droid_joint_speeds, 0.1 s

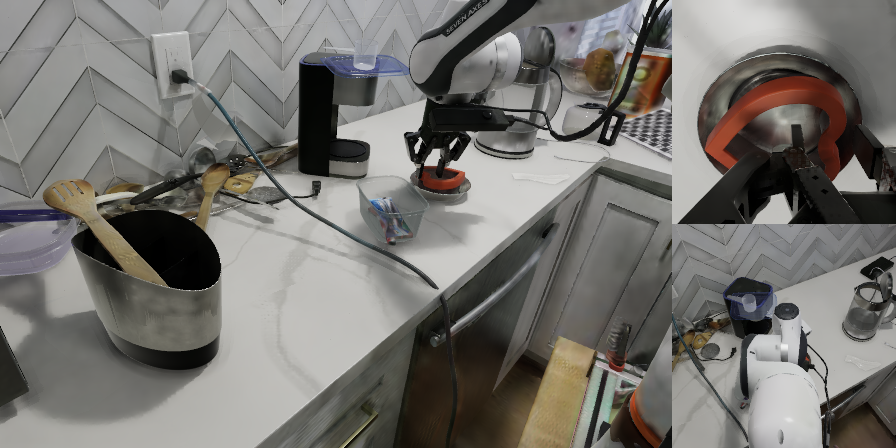R joints -7 7 -27 -122 5 137 7, 492 -330 55, 9 -8 -99, 70 72 1, 41. Camera 158 514 455, 48 -71 -52, -81 -58 5

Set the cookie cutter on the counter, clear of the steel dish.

[0.00, 0.01, 0.00, 0.02, 0.01, -0.01, -0.01, 0.52]
